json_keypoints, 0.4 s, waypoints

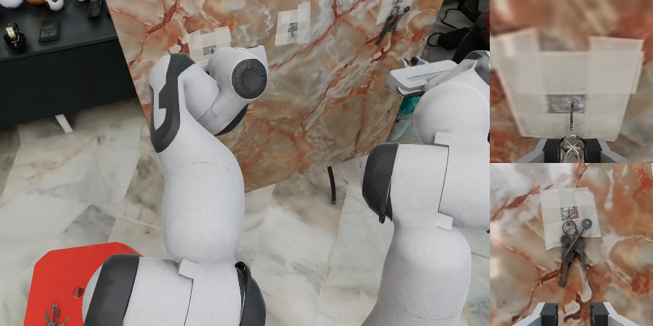R 621 -643 388, 100 1 -5, 1 -100 -8, 24. L 704 -120 459, 84 1 -54, 2 -100 0, 17. Camera 10 38 1061, 54 -18 -83, -32 -95 0
{"right": {"points": [501.5, -643.9, 393.7, 621.3, -620.8, 390.0, 621.5, -664.7, 386.5]}, "left": {"points": [603.4, -122.0, 524.1, 704.4, -139.1, 458.9, 703.7, -101.7, 458.7]}}

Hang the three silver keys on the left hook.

{"right": {"points": [501.4, -643.7, 393.9, 621.2, -619.5, 390.2, 621.4, -665.5, 386.5]}, "left": {"points": [614.3, -121.5, 522.5, 715.3, -138.0, 457.3, 714.6, -102.3, 457.1]}}
